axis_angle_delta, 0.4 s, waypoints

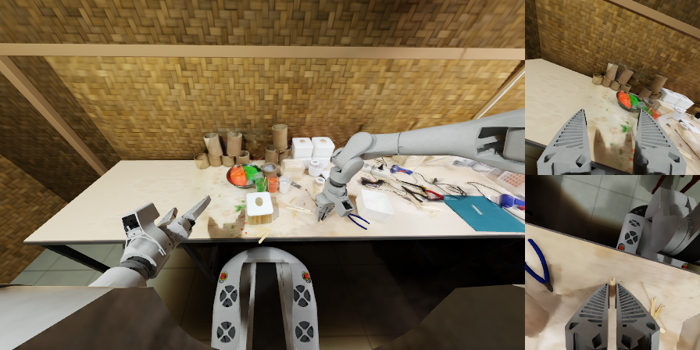R 290 -264 14, 0 0 -100, -29 96 0, 14. L 211 265 221, 92 1 -39, 15 -94 32, 119. Base. Camera -107 22 637, 75 -1 -66, 0 -100 1

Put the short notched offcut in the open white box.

right position: 0.1 0.0 0.5; rotation: -0.50 -0.85 0.18 0.3; gripper: 0.9
left position: 0.0 0.0 0.0; rotation: -0.09 0.99 0.15 0.1
base: 0.0 0.0 0.0
